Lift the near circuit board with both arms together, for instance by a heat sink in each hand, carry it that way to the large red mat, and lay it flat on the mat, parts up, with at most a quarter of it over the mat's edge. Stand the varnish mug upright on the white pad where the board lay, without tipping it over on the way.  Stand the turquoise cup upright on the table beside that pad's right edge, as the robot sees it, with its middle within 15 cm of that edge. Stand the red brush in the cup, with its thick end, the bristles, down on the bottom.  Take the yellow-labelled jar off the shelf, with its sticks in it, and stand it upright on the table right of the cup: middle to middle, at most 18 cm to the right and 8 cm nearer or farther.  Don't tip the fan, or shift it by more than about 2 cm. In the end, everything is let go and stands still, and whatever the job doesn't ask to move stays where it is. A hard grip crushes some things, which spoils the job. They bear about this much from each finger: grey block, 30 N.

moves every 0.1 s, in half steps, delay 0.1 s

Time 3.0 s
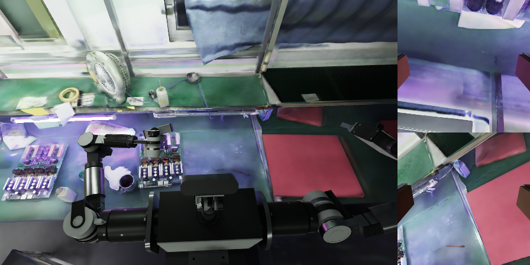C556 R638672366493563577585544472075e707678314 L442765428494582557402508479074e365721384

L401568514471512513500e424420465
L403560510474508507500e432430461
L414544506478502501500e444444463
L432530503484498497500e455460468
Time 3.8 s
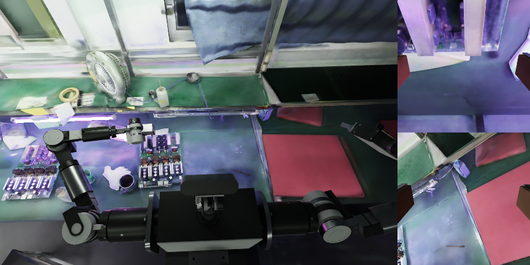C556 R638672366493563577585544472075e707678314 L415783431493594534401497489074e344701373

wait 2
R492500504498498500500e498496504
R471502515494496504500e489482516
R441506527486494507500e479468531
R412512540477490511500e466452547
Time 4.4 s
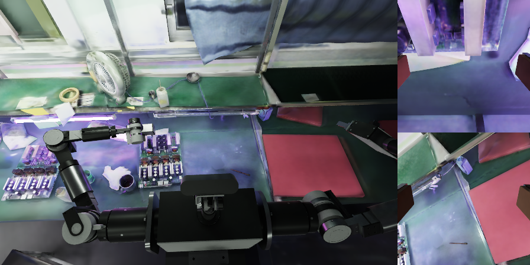C556 R633672369490566575585545472075e704675317 L415783431493594534401497489074e344701373

R388520549471490513500e453444562
R367530556463492514500e439436575
R345544561457494518500e422436589
R329562562453500520500e407442602
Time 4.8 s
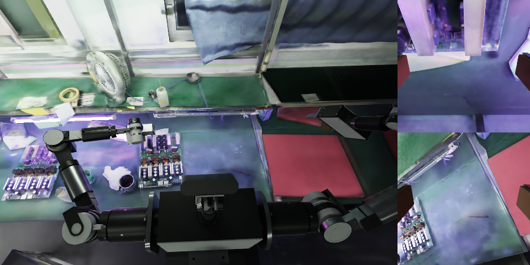C556 R606677380476579556581548467075e693663332 L415783431493594534401497489074e344701373

R317580562449506520500e391450611
R309596560447512520500e377464615
R307618555445518516500e363480618
R306634551447524514500e351496615
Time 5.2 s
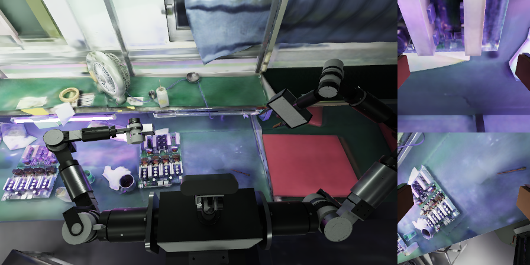C556 R565695394464590524570543443075e668654355 L415783431493594534401497489074e344701373

R310648544450528510500e343514607
R318662536456532508500e340530595
R329668526462534504500e340544581
R339670513466532502500e339556567
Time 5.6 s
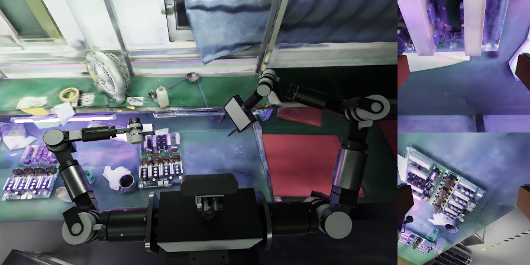C556 R523728404458591500549523416075e635658377 L415783431493594534401497489074e344701373

R352666505472532503500e348562549
R362656494478530501500e354564534
R379640485482526499500e367564520
R393620479488522501500e386558507
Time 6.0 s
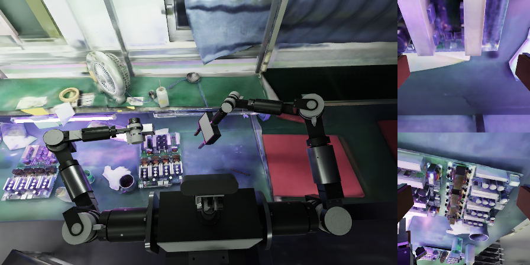C556 R491762405454589493526506404075e603670387 L415783431493594534401497489074e344701373

R409600478492518504500e406552500
R429576479494512502500e424542495
R449552482496508502500e446530494
R472528489498506502500e470518497
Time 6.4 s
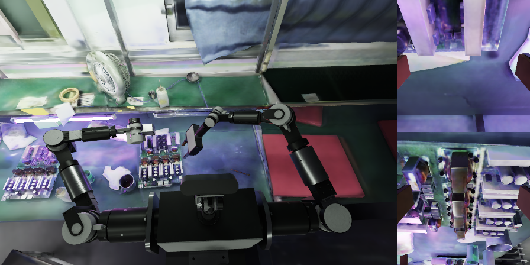C556 R473781402451587494513501401075e584680387 L415783431493594534401497489074e344701373

R492510496e490506500
hold
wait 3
L494518508e496522500
L481552523e488562501
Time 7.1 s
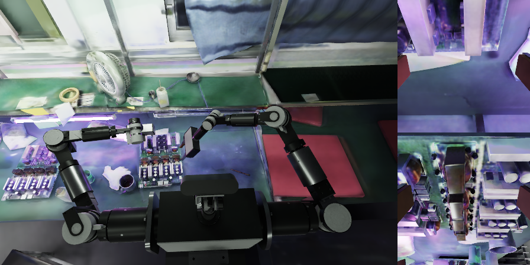C556 R470783401451587495511500401075e581682387 L415784431493594534401497489074e344702373

L477560521500498500500e486570499
L488532505e492534498
L498508500
hold
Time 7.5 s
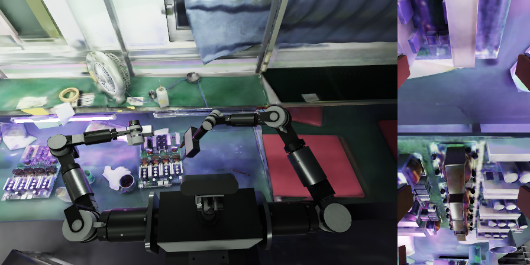C556 R470784401451587495511500401075e581683387 L412792435493594534401497488074e342711373

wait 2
R486518505e488526505
R463552514e471572513
R462558510e469580511
R482528501e484540503
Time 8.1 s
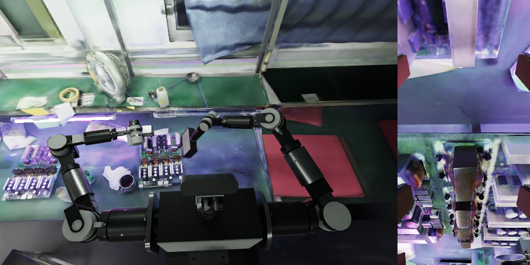C556 R466790403451587495511501401075e578690388 L412792435493594534401497488074e342711373

R496506498
R500500500
hold
hold
R500500500500498500476 L500500500500500500464
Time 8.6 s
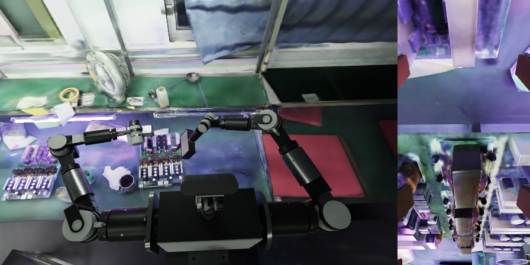C556 R464792403451587495511500401075e576694389 L412792435493594534401497488074e342711373

R500500500500498500476 L500500500500500500464
R500500500500500500490 L500500500500500500486
hold
hold
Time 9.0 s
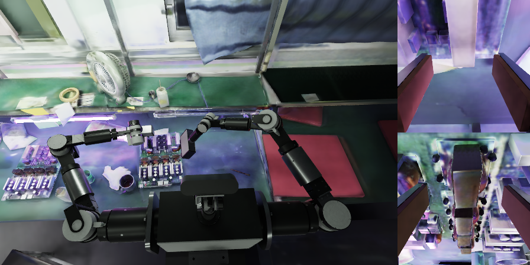C556 R464792403451587495512500401053e576695389 L412792435493594534401497488041e342711373

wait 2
R496510500 L500510502
R494520500 L500522504
R494522498 L498524504
R494520498 L498520504
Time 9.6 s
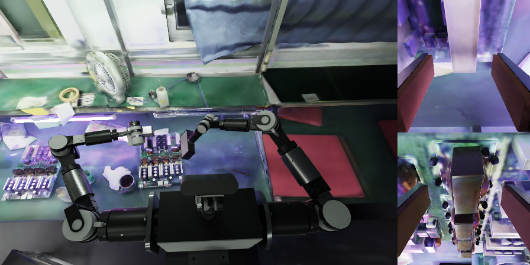C556 R463795403451587494512500401052e576697389 L412795435493594534401497488040e342713373

R494518500e500532506 L500518504
R494518500e502536506 L500518504
R492518498 L498518504
R494518498 L498520504
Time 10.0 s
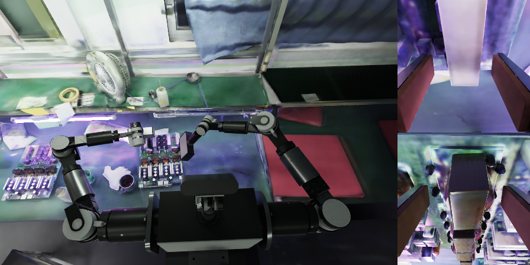C556 R462799403451587494512500401052e575702390 L411799436493594534401497488040e342715373

R494514500 L500516502e500522500
R496510500 L500510500e498520498
R498506498500500500460e502518504 L500506500500500498461
R500502500500500500460e504514504 L500500500500500500461
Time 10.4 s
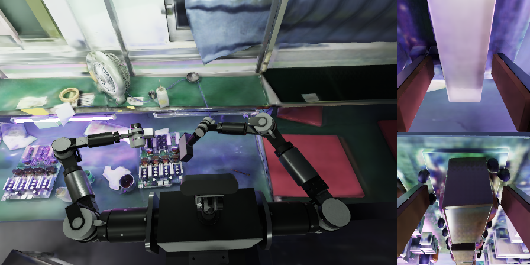C556 R461802402451587494512500401044e574705389 L411802437493594534401497488030e342718373

R498498500500500500465 L500500500500500500482
R500500500500500500464 L500500500500500500482
R500500502500500500464 L500500500500500500482
R504488502 L504488500
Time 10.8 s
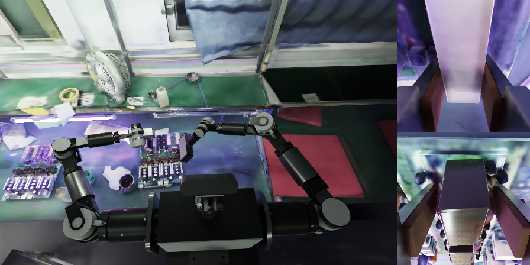C556 R461802402451587494512500401037e575706390 L411802437493594534401497488019e342718373

R508476502 L508476500
R512462503 L514460503
R516450503 L518450503
R510468502e518488505 L512468505
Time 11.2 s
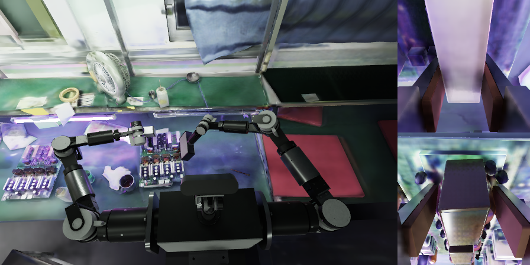C556 R464796402452587494513501401037e577702390 L413796437493594533401497487019e343716374

R502492502e508506504 L504492502
hold
hold
R506494492 L506494492
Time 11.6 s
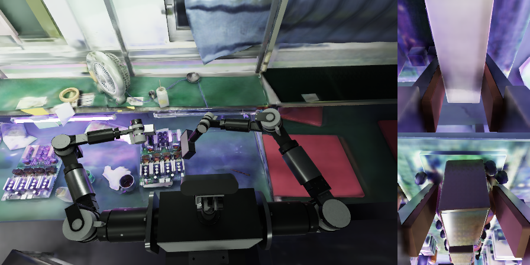C556 R464793403452587494513501401037e579700391 L414793437493594534401497488019e344713375

R513488485 L515488485
R515486483 L517486483
R515488481 L517488483
R517488483 L517488483
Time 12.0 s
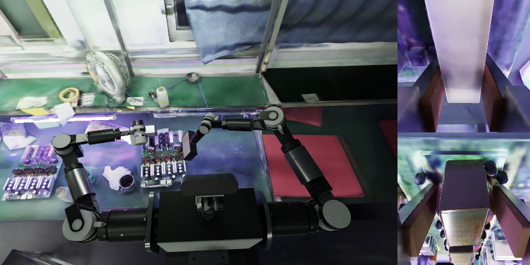C556 R467791399452587494513500401038e581697391 L417791434493594534401497488019e345712375

R517486483 L517488483
R513488487 L513490487
R515494489 L515492487498500500490
R521496487 L521494485496500500490e514510509
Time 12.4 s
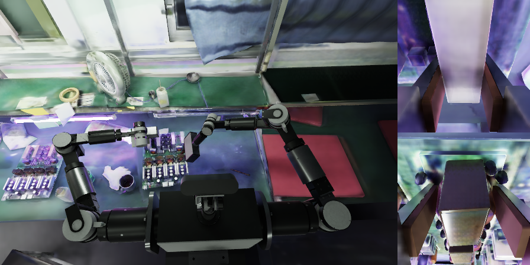C556 R471789396452587494512500401038e585692391 L420789430493594533401497488019e347711376

R523494487 L523496485496500500490e516512509
R523496487 L525498485494500498490
R523496487 L523496485
R523494487 L523494485496498500490
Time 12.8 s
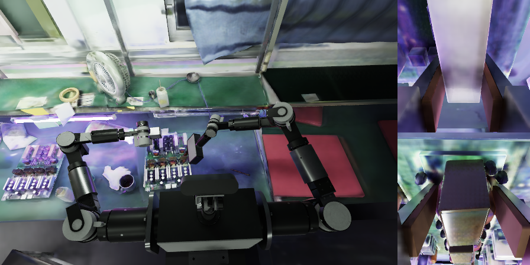C556 R476788392452587494513500401037e589689391 L426788426494595530401497487019e351712378

R523496487 L523494485
R521496489500498500490 L519496487496500500490
R520496491 L519498487494500500490
R522496491e508468492 L523496487494498500490e518510509
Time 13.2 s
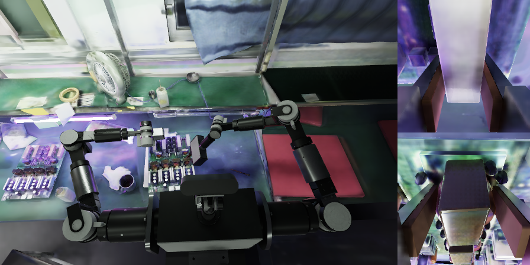C556 R480788389452587494513500401037e592685391 L430787423494596527401497486019e354711380

R524496491500498500490e508464490 L523496485494498500490e518510509
R528500491 L525498485494498498490
R526498491500498500490 L523496485494498498490
R525496489 L523496485494498500490
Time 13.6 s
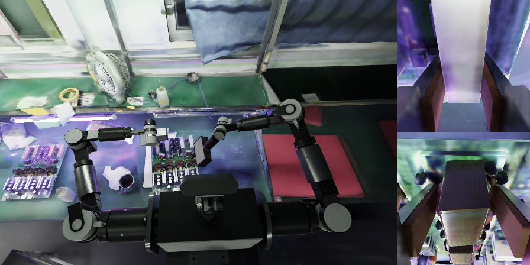C556 R486787387452587493515500401037e595680390 L434787420494597522401497485019e358712382

R525496489500498500490 L523498485494498500490
R522498491e508476492 L521498487
R522498493500498500490e506474490 L521496489496498498490
R526496495500496498490 L521496487492496498490
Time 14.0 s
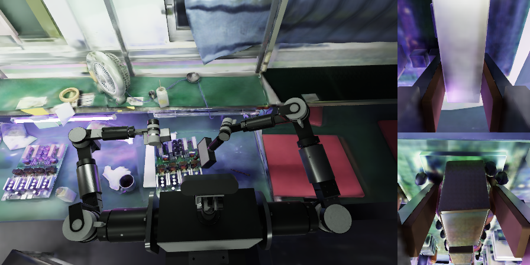C556 R491787385452587492516500401037e599677390 L439786417494598518401497483019e362711383

R526496495 L523496487494496500490
R524498493500498500490 L523496487494498500490
R526498493500496498490 L523496485494498498490
R526496493e512480493 L523496487494496498490
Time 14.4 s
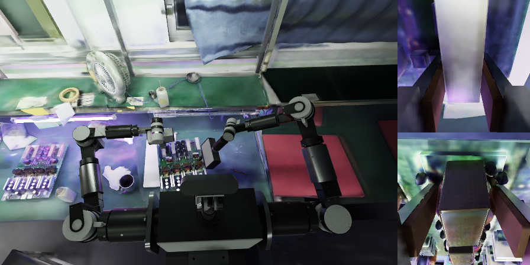C556 R496786383453588491519500402037e603675389 L444786414495599512402497481019e367711385

R524496493500498500490e512480493 L523496487494496500490
R524498495 L521498487496496500490
R524498497500496498490 L521498487494498498490
R526498497500494498490 L521496487494496498490
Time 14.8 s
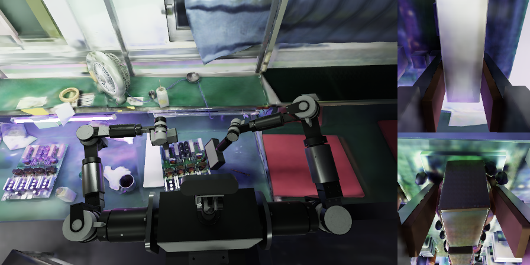C556 R502785382454588490522500402037e606672388 L449785411495600508403497478019e371710386

R526496497 L523496487494496500490
R526496495500496498490 L523498487494496500490
R526498497 L523498487494496498490
R526498497500496500490 L523496487494496498490
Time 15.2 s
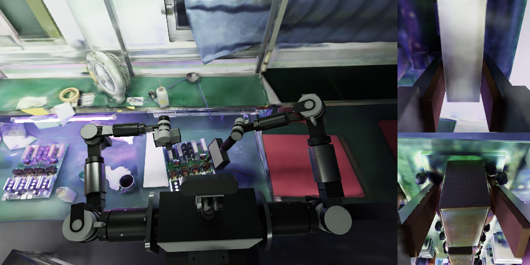C556 R508785381455589488526500403037e611671388 L454784408496600503403497475019e375710387

R528496497500496498490 L523496487494494498490
R524496497500498498490 L519498487494496498490
R524498499500496500490 L519498489494496498490
R526500499500494498490 L523500489494494498490
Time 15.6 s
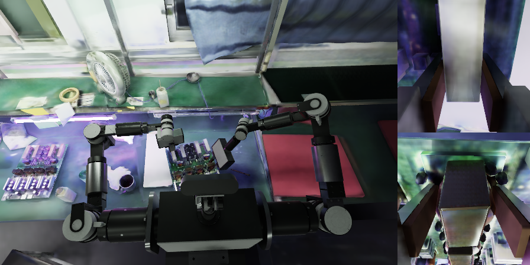C556 R513784380456589487529500404037e616671388 L458784405498600499404498471019e378710387

R526502499 L523500487494496500490
R526500499500496500490 L523500487494496500490
R528500499500494498490 L523500487494494498490
R528500499500494498490 L523500487494494498490
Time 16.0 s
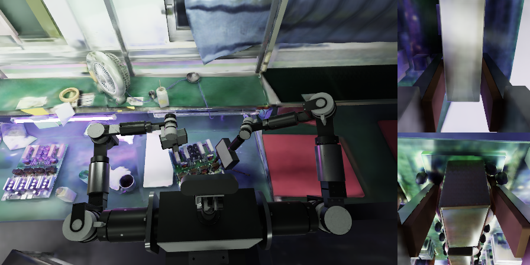C556 R519784380458590485533500406037e621671388 L463784402499600494406497467019e383710388

R528500499 L523500487494494498490
R524500501500496500490 L521500489494496498490
R524500501500494498490 L521500489494496498490
R526500501502494498490 L521500487494494498490
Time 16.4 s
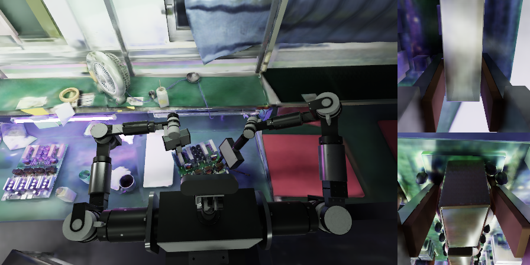C556 R525784380459590484537500407037e626672388 L468784400501599489407497463019e386711389

R526500503502494498490 L523500487494494498490
R528502503500494498490 L523500487494494498490
R528500503500494500490 L523500487494494498490
R528500501500494500490 L523500487494494496490
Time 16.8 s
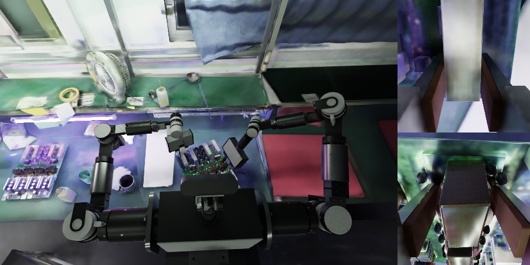C556 R531784380461591482542500409037e631672388 L473784397504599485409497458019e389712389

R526500501500496498490 L523500487494494496490
R522500503500496498490 L518500491494494498490
R522500503500496498490 L518500491494494498490
R526502505500494498490 L523500489494494498490
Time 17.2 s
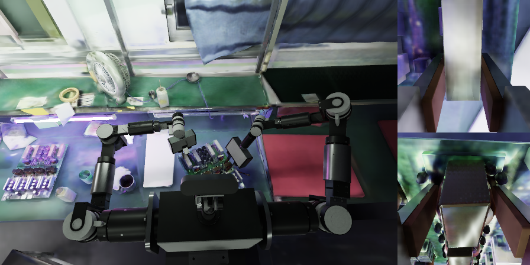C556 R537784381463591481547500412037e637673387 L478784395507598481411497454019e392714389

R528502505500494500490 L525500487494492498490
R526500505500494500490 L523500487494492496490
R528500505500494498490 L523500489494492496490
R528500505500494498490 L525500489494492498490
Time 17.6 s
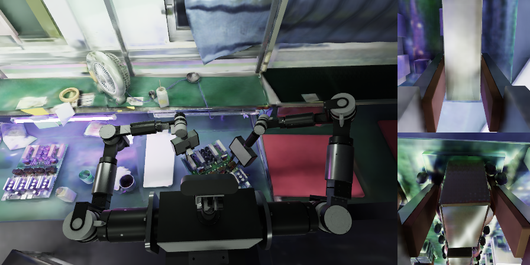C556 R542785381465591479551500414037e641674386 L483784392511597477414498449019e394715389

R526500505500494498490 L525500487494492498490
R526500505500494498490 L523500487494492496490
R526502507502494498490 L523500489494492496490
R526502507502494498490 L525500489494492496490
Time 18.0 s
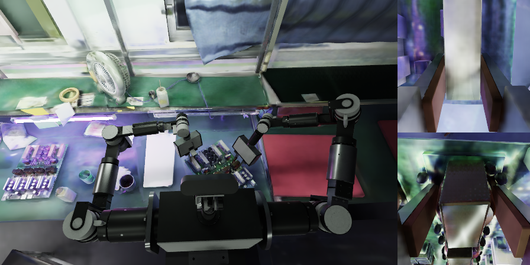C556 R548785383467592478556500417037e645675386 L488784390515595474417498444019e396716389

R528500507500492498490 L525500487494492496490
R528500507500492500490 L525500489494492498490
R528500507500494500490 L525500489494492496490
R522500505500494498490 L520500491494492496490
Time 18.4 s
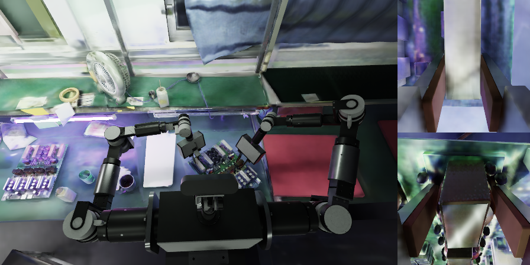C556 R554785384469592477561500421037e649676385 L494784387519594471421498439019e398718389

R520502507500494498490 L518500491494492498490
R524502509502492498490 L523500489494492496490
R526500509502492498490 L525500489494492496490
R526500509500492500490 L527500489494490496490
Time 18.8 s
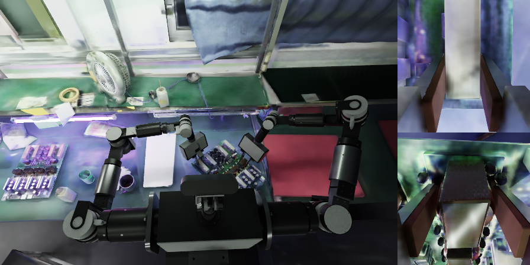C556 R559785385472593476566500425037e652677384 L499784385524592468424498435019e399720389

R526500509500492500490 L527500489494490496490
R526500509500494498490 L525500489494492496490
R516502507 L514500493496494498490
R516502507502496500490 L516500493496494498490
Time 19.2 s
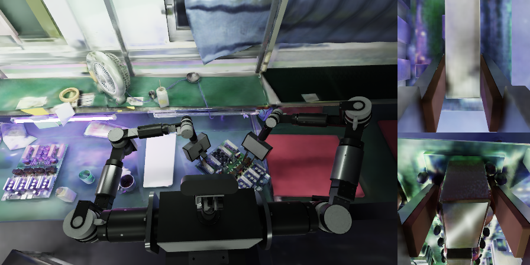C556 R564785387474593474570500429037e655678383 L504784383529590467428498430019e401722389

R524500509502492498490 L525500489494490496490
R526500509500492498490 L525500489494490494490
R524500511500492498490 L525500489494490494490
R524502511502492498490 L525500489494490496490
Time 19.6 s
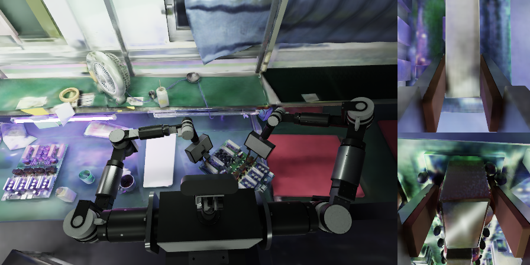C556 R569785389476594474575500434037e657678382 L509784381535587466433498426019e402724389

R524502509502492500490 L524500491494490496490
R516500507 L516500495496494498490
R514500507500496498490 L514500493496494498490
R520500509502494498490 L522500491496492494490
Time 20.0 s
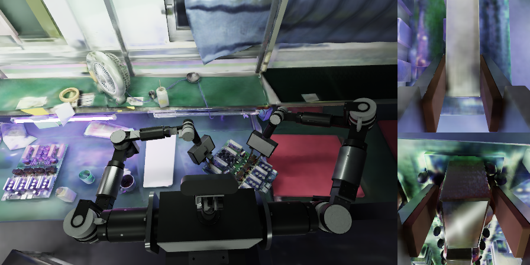C556 R573785391478594473578500438037e659679381 L514784380540585465437498422019e403726389

R522500511502492498490 L526500491496490494490
R524500511500492498490 L526500491494490496490
R524502511500492500490 L524500491494490496490
R522502511502492500490 L524500491494490494490
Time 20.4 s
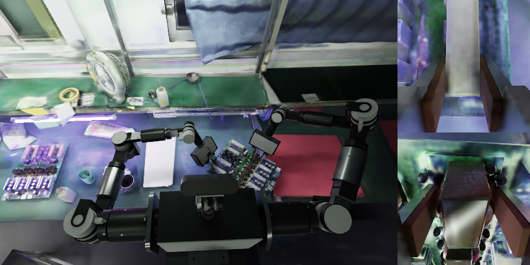C556 R578785393481594473582500443037e660679381 L520784378546582465442498418019e403728388

R514500507 L514500495496494496490
R514500507500496498490 L516500495496494498490
R520500509502494498490 L524500491496492496490
R522502511502494498490 L524500491496490494490
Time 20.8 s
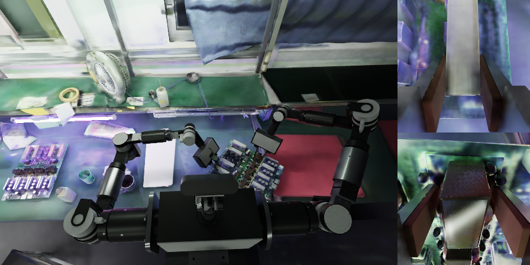C556 R581785395483595473585500447037e662680380 L524784377551579466446498416019e404730388

R522500511500492498490 L524500491494490494490
R522500511502494500490 L526500491494490494490
R522502511502494500490 L526500491494490494490
R514502507 L516500495496494498490e502496500
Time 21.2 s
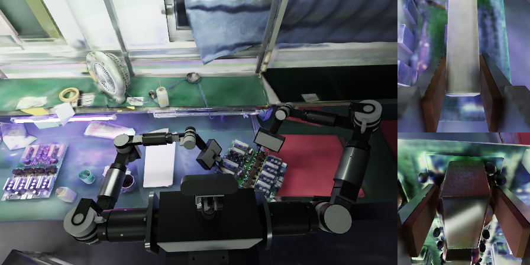C556 R586785397485595473588501453037e664680379 L530784375557575467452498412019e404733388

R514500507500496498490 L516500495496494496490e502494500
R520500509502494498490 L522500493496492494490
R520502509502494498490 L524500493496492494490
R520500509502492498490 L526500493494490494490
